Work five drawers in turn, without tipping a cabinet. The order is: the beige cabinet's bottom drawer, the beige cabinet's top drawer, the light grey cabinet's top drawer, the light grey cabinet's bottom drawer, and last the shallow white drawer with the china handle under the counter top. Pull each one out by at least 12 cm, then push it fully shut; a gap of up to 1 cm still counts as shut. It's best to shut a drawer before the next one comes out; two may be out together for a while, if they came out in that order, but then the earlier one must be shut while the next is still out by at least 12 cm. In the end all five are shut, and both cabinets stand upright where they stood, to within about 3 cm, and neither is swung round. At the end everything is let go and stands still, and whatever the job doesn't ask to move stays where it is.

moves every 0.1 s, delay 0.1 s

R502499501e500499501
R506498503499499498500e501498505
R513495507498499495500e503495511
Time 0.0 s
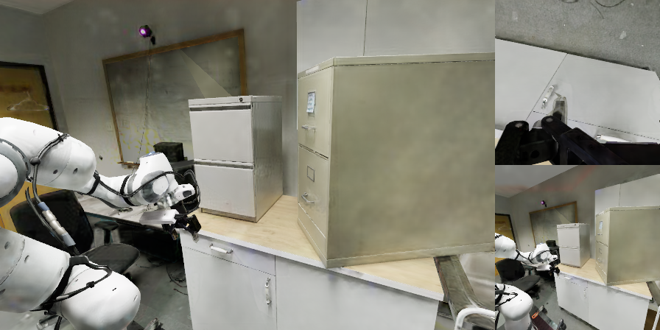C514 R439622445519598511407514535089e390522330

R523492512496498492500e506492519
R532489517495498489500e509489528
R542487522494497487500e512487537
R550485527493497485500e515485545
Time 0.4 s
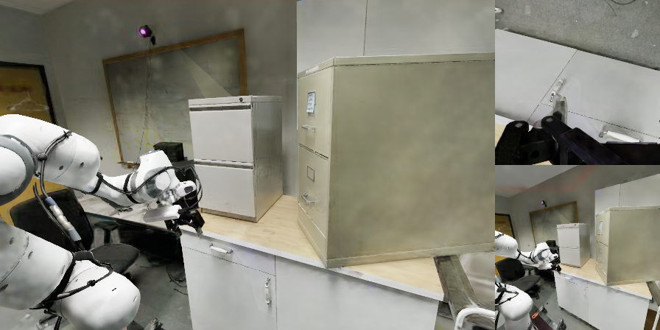C514 R444619448527596509408523531089e391521334

R557484531492497484500e519485551
R563483536491496482500e524486556
R569483541491496481500e529488560
R574483544491495480500e534491563
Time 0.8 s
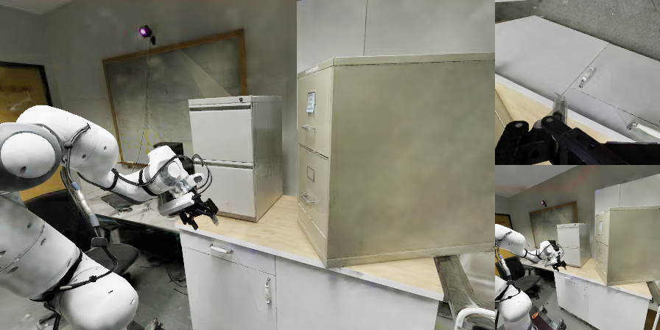C514 R460614456543590505412541524089e396517345

R578484547491495480500e538494564
R582485549492495479500e542498564
R585486550493495479500e546503563
R587487550493495479500e549507560
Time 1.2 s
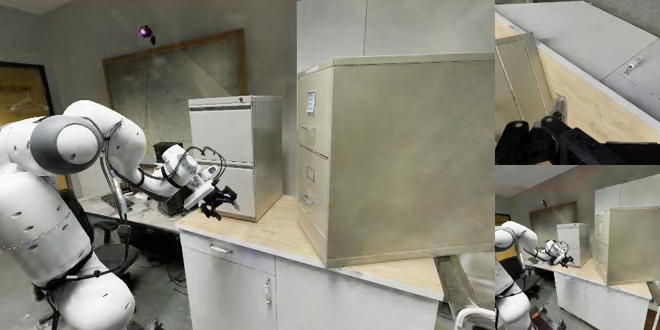C514 R483608469562579503422561514089e405515361

R588489548494495479500e551512557
R589491546495496480500e552516553
R588493542495496480500e552520549
R585494539496496481500e552523544
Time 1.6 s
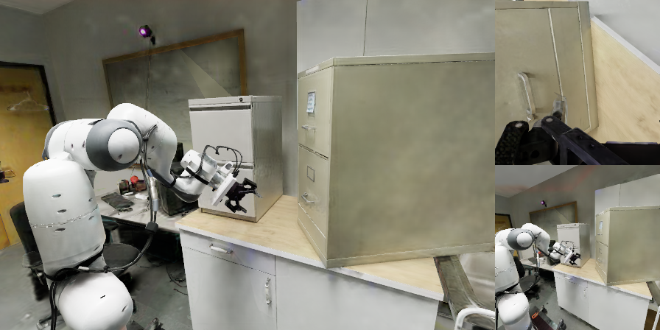C514 R508604482577563504436577505089e418518376

R581496536497496482500e551525538
R576497532498497484500e549526533
R569499527499497485500e545527528
R562499523499498486500e540526523
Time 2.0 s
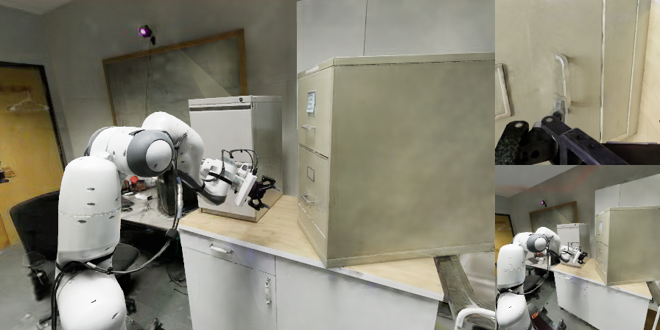C514 R531603491587549507451587498089e432524387

R553500519500498488500e535524519
R544500515500499490500e529521515
R534499511500499492500e523517511
R524498507500500494500e516512507
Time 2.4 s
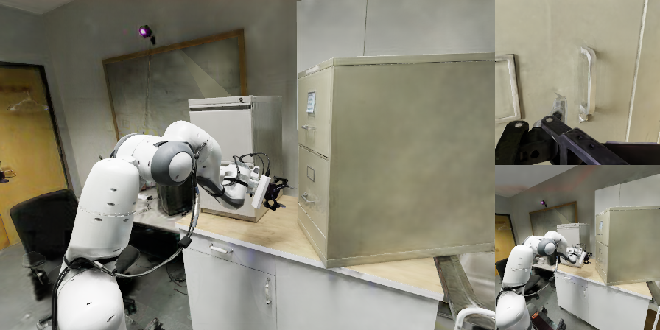C514 R547604496592538510462592495089e441530392

R514498504501501496500e509507504
R507497502
R503497501
R502497500
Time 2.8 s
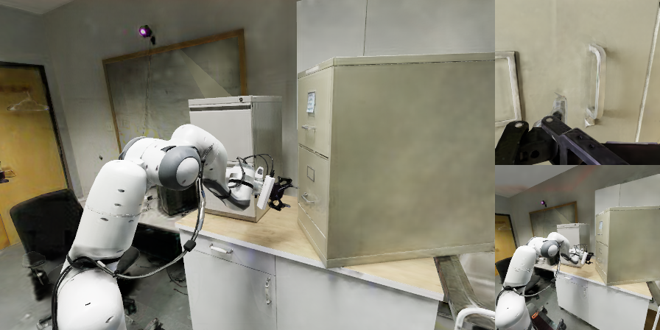C514 R551604498593536510464593495089e444532394

R502497499
R502499499
R502500499
R501501499
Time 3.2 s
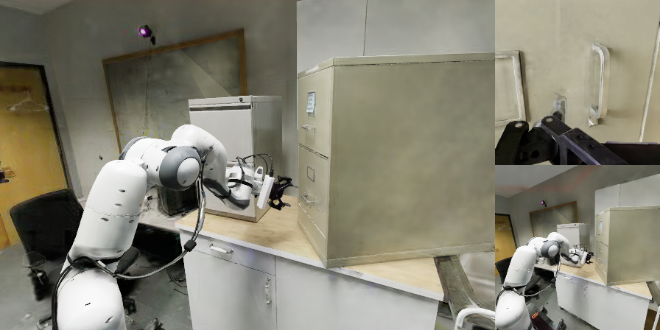C514 R551603498593534510466594496089e444533394

hold
hold
hold
hold
R507502500500500500460
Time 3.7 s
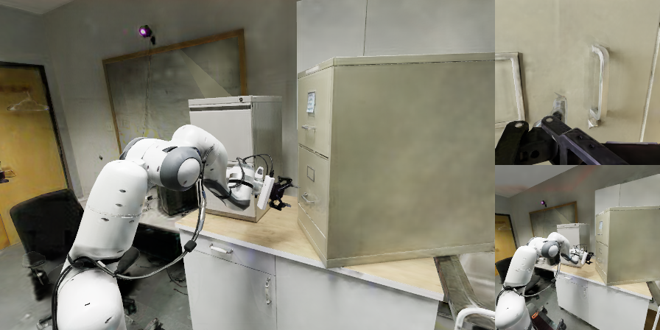C514 R551603498593534509466594497089e445533394

R514505500500500500460
R521508501500500500460
R524510502500499501463
R524511504500499501471
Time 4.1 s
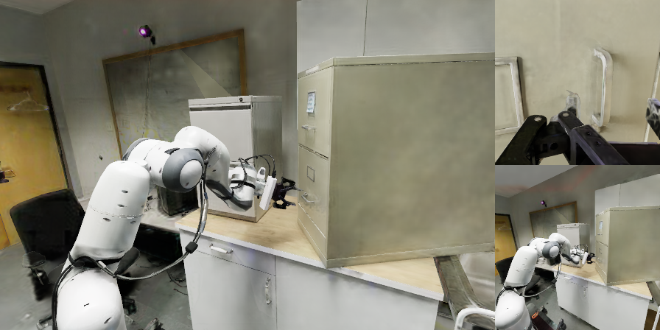C514 R555604497594534509466594497063e446534395

R523510506500498501480
R518508507499498501490
R514507507499497501500
R510505507499497501500
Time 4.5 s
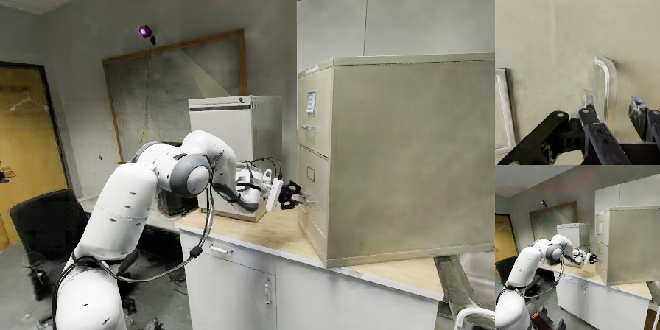C514 R561606497594533507467594498039e450537396

R507503506499497501500
R503502505499497502461
R501501504498497502461
R499501503498497502463
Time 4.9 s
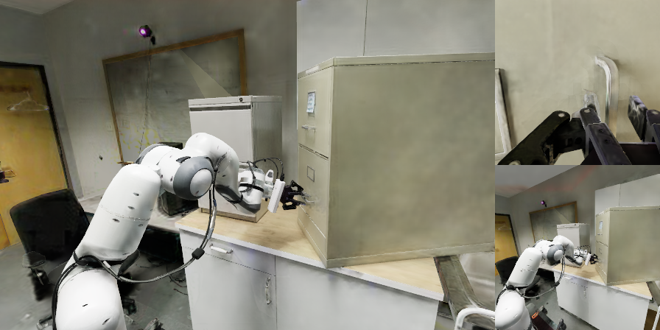C514 R563607498594533507467594499032e451539397

R498501503498497502473
R486500502498497502482
R474500501498497501489
R460500499498497501489
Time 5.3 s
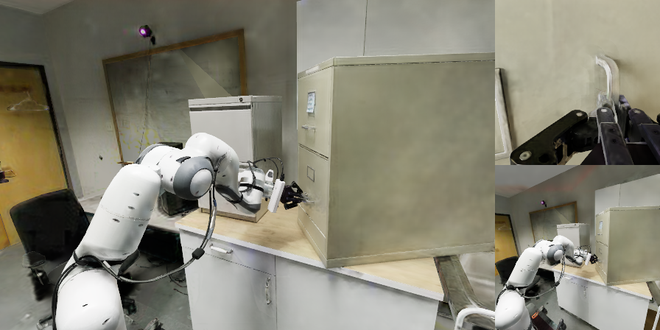C514 R563607498594533507467594499012e451539397

R445500498498497501489
R431500496498497501490
R421500495498497502490
R416500495498497502490
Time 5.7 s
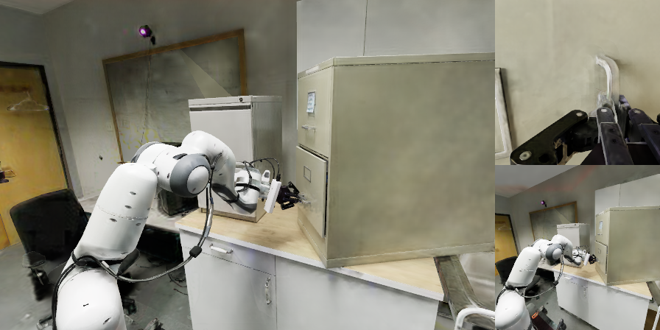C514 R557607497594533507467594498012e449537396

R429500496499497502490
R429500496499497502490
R429500496499497502490
R427500496499497502490
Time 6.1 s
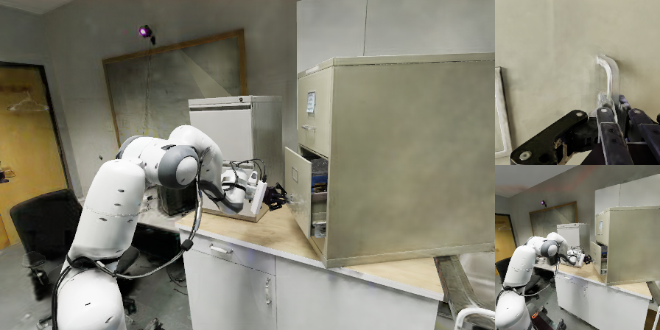C514 R544607496594533507468595498012e442531394

R438500497499497502490
R438500497499497503490
R441500497499497503490
R444500497499497502490
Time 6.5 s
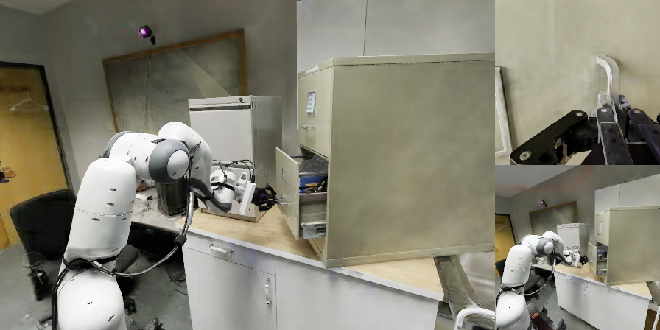C514 R533607495594533507468595497012e437528392

R451500498500497502490
R465500499500497502490
R477500500500498502490
R485500501500498502490
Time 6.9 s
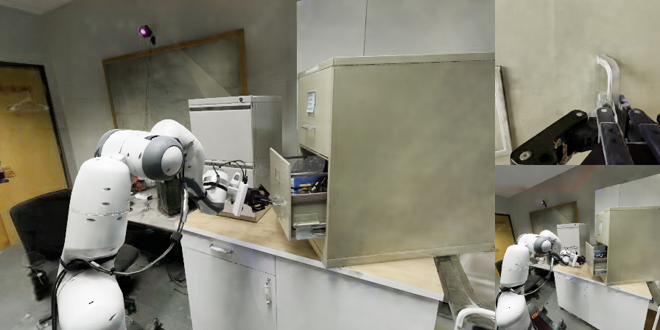C514 R526607494594533508468595497012e434526391

R490500501500498503490
R493500502500498503490
R496500502500498503490
R499500502500498503490
R501500503500498503490
R501500503500498503490
R501500503500498503490
R501500503500498503490
R501500503500498503490
R501500503500498503490
R501500503500498503490
R501500503500498503490
R501500503500498503490
R501500503500498503490
R501500503500498503490
R501500503500498503490
R501500503500498503490
R501500503500498503490
R510500504500498503490
R519500504500498503490
R533500506500498502490
R547500507
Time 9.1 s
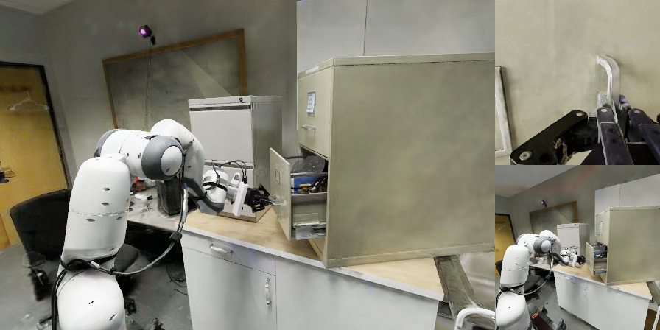C514 R526607494594533509467594497012e434526391

R559500508
R568500509
R572500510
R573500510
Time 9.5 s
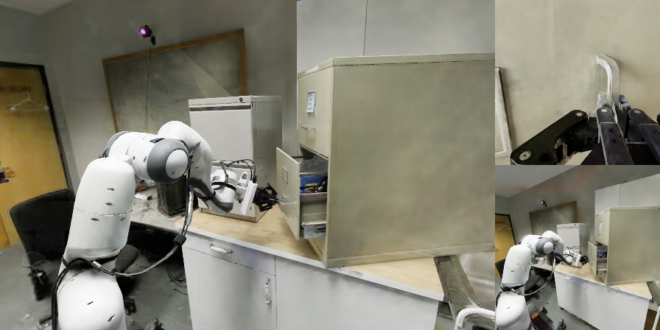C514 R536607495594534509466594497012e438528392

R572500510
R570500510
R554500508
R547500508
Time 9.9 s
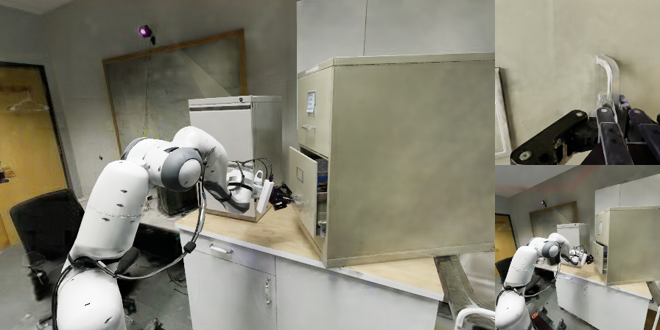C514 R552607497593534509466594497012e446534395

R541500507
R535500507
R531500506
R528500506
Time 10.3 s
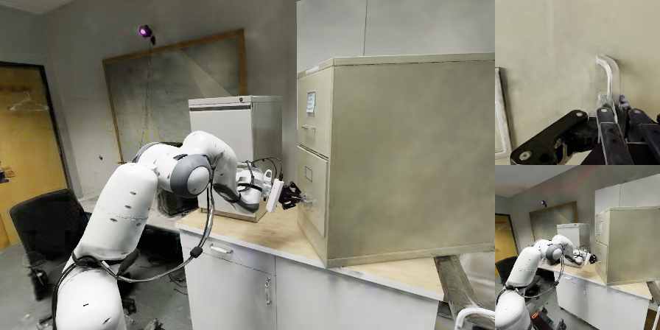C514 R561607498594534509466594497012e450538396

R525500506
R521500505
R500500500500500500490
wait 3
R497499500500500500528
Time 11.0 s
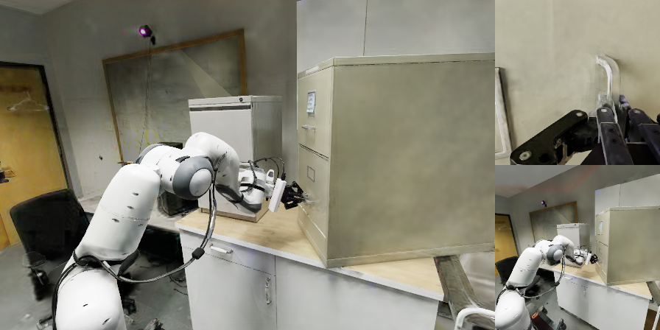C514 R563607498594534509466594497012e451539397

R495498499500500500528
R485495499500500500527
R476492497500500500518
R465487495500500500510
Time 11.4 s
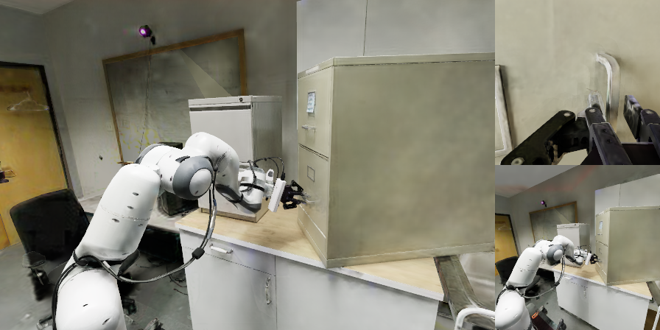C514 R562607499593534509466594498034e451538396

R457484490
R454471486499502498500
R453459483499502497500
R460443482499503495500
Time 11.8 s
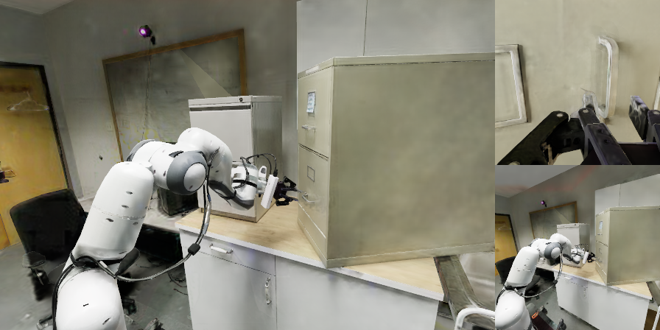C514 R554601501594534511466594498039e447534395

R467434481499502495500
R476428481498502494500
R482428482497502494500
R486429484497502495500
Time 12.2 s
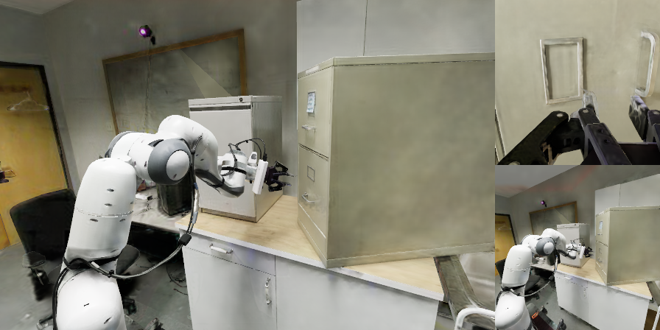C514 R547581500595527512473596500039e438527390

R487431486497502495500
R489430489497502495500
R491429492497502495500
R494429494497501495500
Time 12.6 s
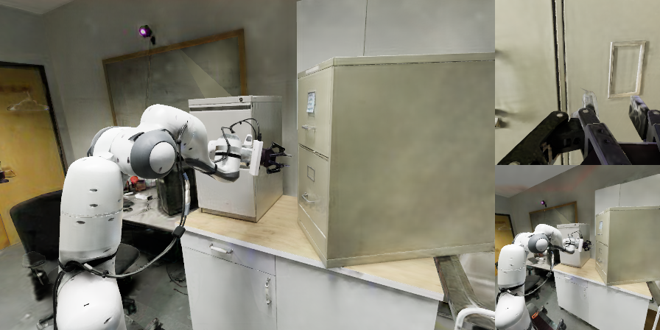C514 R544558498597520512479598500039e432523385

R496430495498501496500
R505435496498501496500
R513439498498501497500
R517460499498501498500
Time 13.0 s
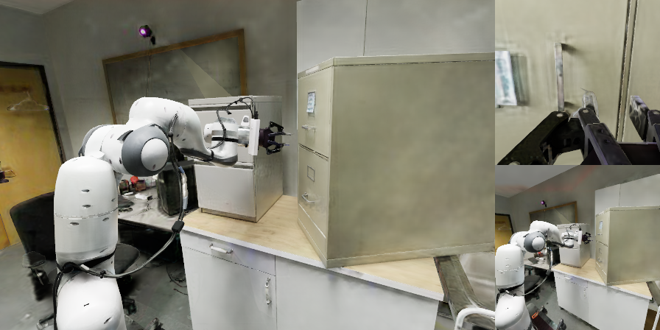C514 R545536498598514512486599500039e430522383

R518479499
R517496502498501502500
R515503503497500502500
R514504504498500502500
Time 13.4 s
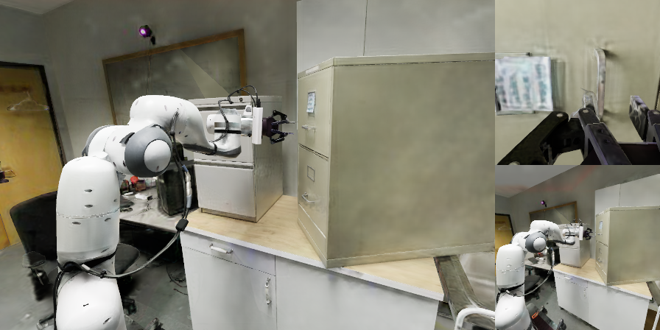C514 R549526497599511510489599500039e431522384

R512502503
R512500503
R510500502
R507501502
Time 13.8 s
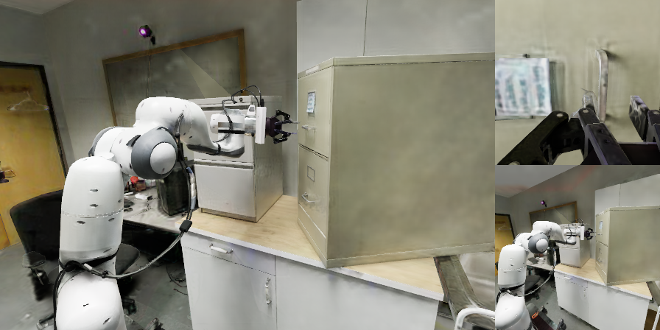C514 R552526497599511510489599501039e433524386

R504502502498499502500
R502503502497499502500
R502503502498499502500
R501503502
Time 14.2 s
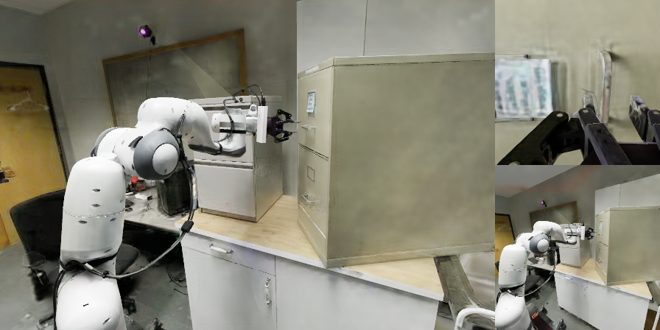C514 R553526497599511509489599500039e434524386

R501502502
R500502501
hold
hold
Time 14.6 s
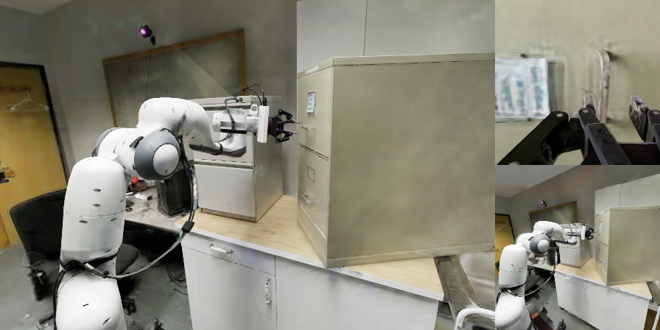C514 R554527498599513510487599499039e434524386

hold
hold
hold
hold
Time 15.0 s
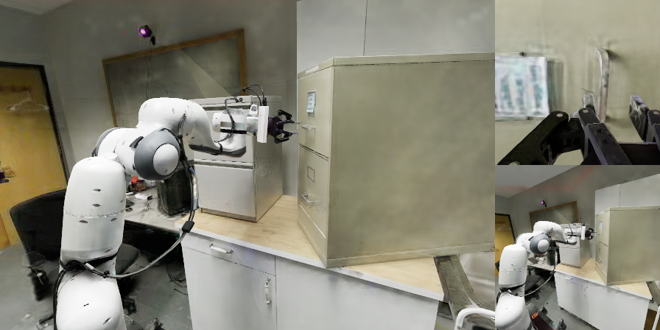C514 R553527498599513510487599499039e434524386

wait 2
R509500500
R519500501
R525500502
R527501504
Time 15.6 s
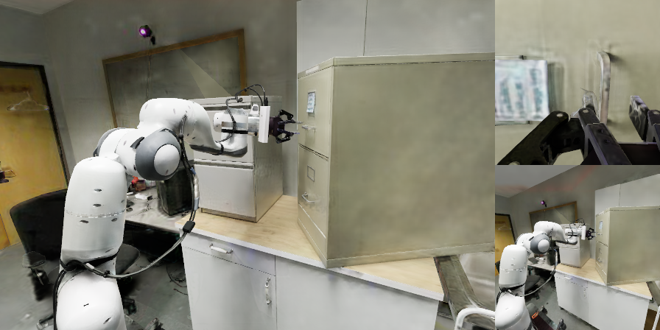C514 R556527497599513510487599499039e435525387

R523502505
R518501505
R512499504
R508498503
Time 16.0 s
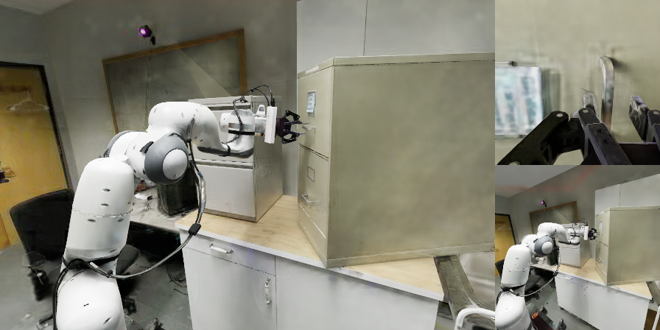C514 R561528498599514509486599499039e439527389

R505497502499499499461
R503497501499499499461
R501498501499499499464
R500498501500499499473
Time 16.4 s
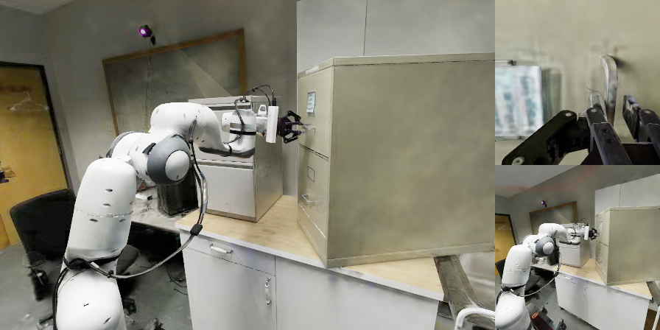C514 R562528499599514510487599499023e440528390

R488499499500500499482
R477500498500500499490
R462500496500500499490
R448500495500500499490
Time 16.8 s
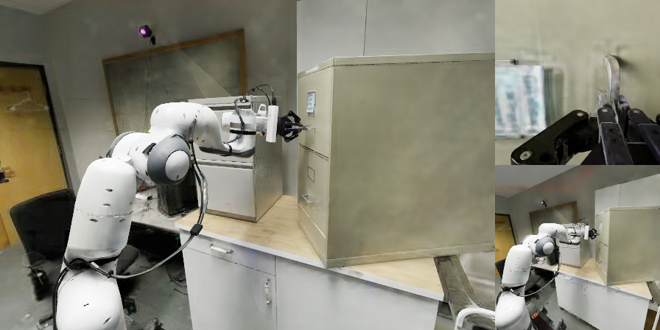C514 R562527499599513510487599499011e439528389

R435500494
R426500493
R421500492
R419500492
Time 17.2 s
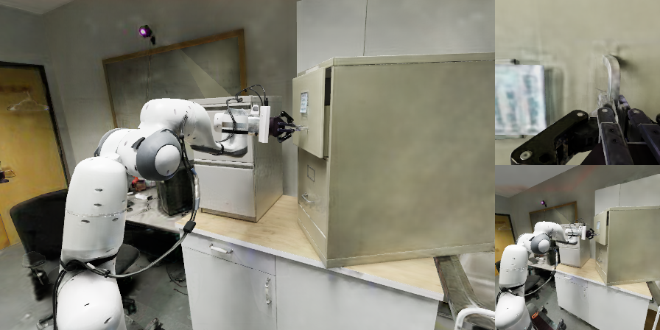C514 R553527498599513510487599498011e434524386

R419500492
R420500492
R435500494
R439500494
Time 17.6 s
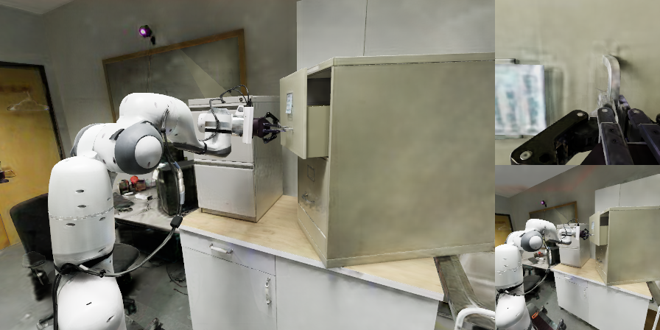C514 R538527496599513509487599498011e425520382

R444500495
R447500495
R453500495
R466500497
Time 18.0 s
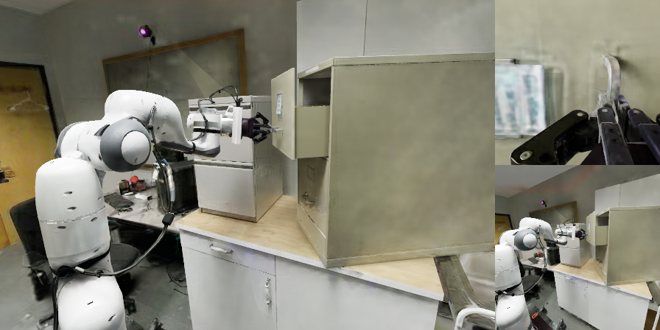C514 R529527495599514509487599498011e420518378

R478500498
R486500499
R490500499
R493500499
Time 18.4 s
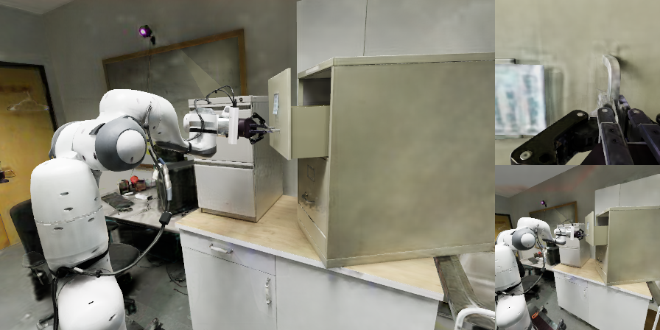C514 R526527495599513510487599498011e419518378

R496500500
R499500500
R500500500
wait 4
R509500501
R518500502
R533500503
R547500505
R560500506
R568500507
R572500507
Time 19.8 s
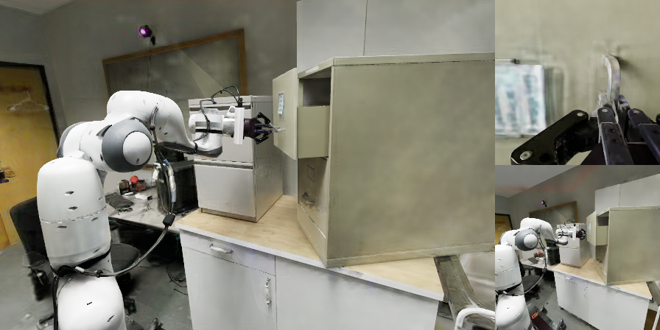C514 R533527496599513510488599498011e422519380

R572500507
R571500507
R568500506
R554500505
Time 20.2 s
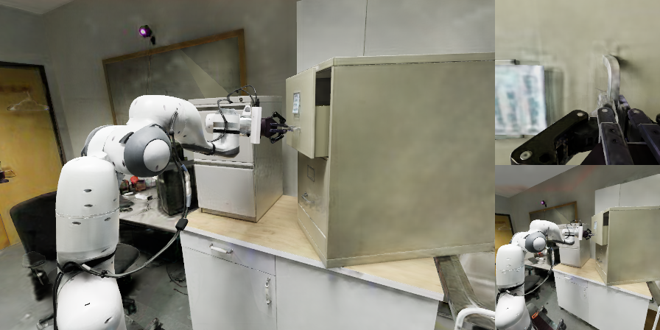C514 R549527497599512510488599499011e431523384

R547500504
R542500504
R536500503
R533500503
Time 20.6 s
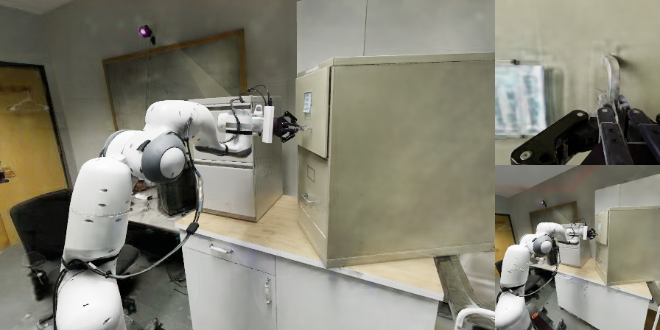C514 R559527498599512510488599499011e438527388

R529500503
R527500503
R524500502
R524500502
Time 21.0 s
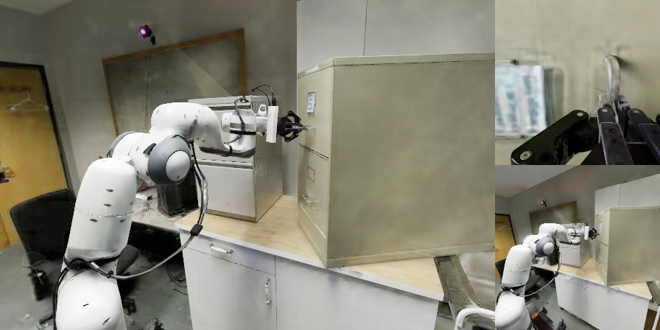C514 R562527499599513510487599499011e440528390

R519500502
R516500502
R513500501
R510500501
R507500501
R504500500
R501500500
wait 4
R498500500499499500529
R495499499499499500529
R486498498499499500528
R476497496499500500519
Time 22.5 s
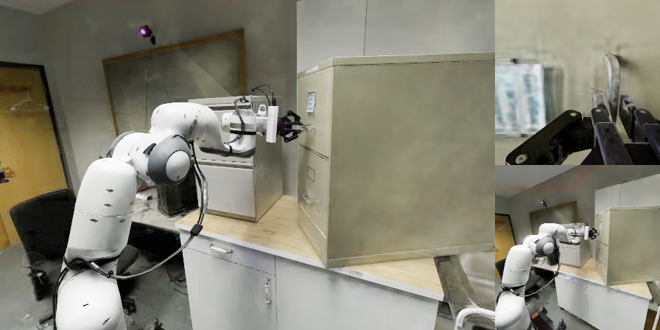C514 R562527499599513510487599499025e440528389

R463496496499499500540
R453496496499499500540
R446496497499497501540
R444497498499495502540
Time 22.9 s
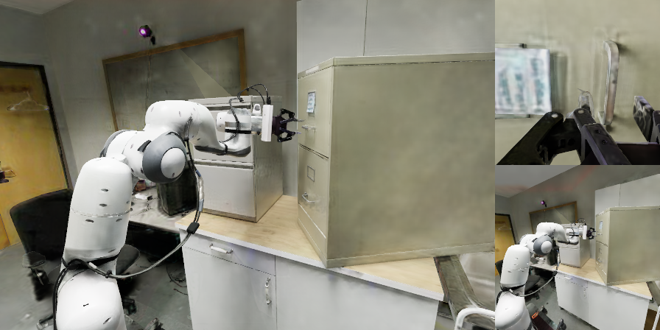C514 R555526501598512513488599498051e437526388

R444498500499493502534
R446499503499491503525
R448499506499489503517
R450499509498488503508
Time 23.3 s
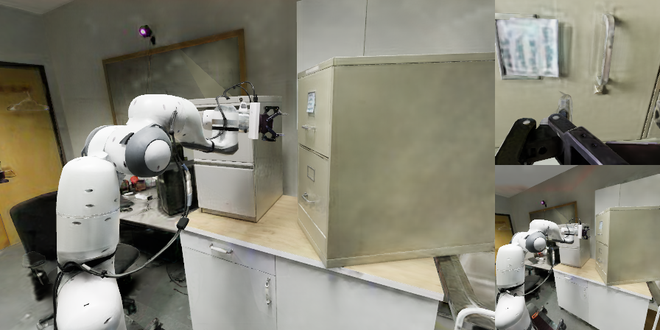C514 R541523505597513522487599496085e430522384

R451498511497487503500
R452498513497486503500
R453497515496485503500
R454496516496485503500
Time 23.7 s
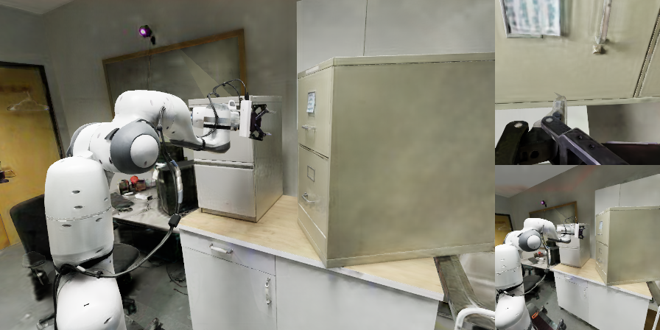C514 R528522512592515537486599494089e425520380

R455496516496485503500
R455496517496485503500
R456496517496485503500
R456496518496485502500
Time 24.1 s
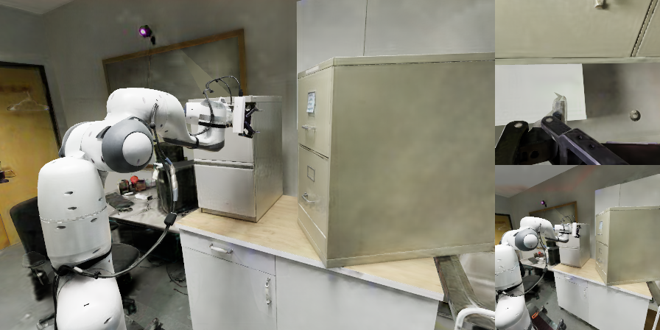C514 R516520520584518552485598489089e422519379

R456496519496485502500
R456496519496484502500
R456496520496484502500
R456496520496484502500
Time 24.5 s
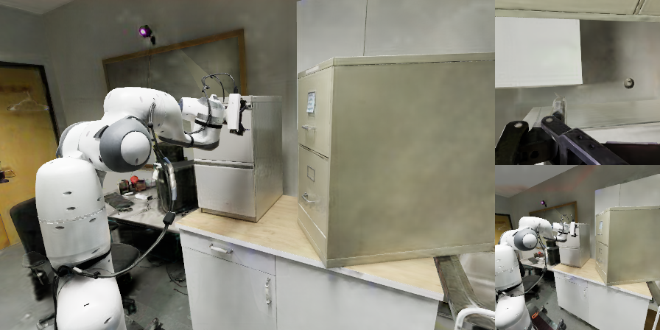C514 R504518527573521565485598485089e421518378

R457496522496485502500
R458497524496485502500
R470500517497489502500
R475501519497490502500
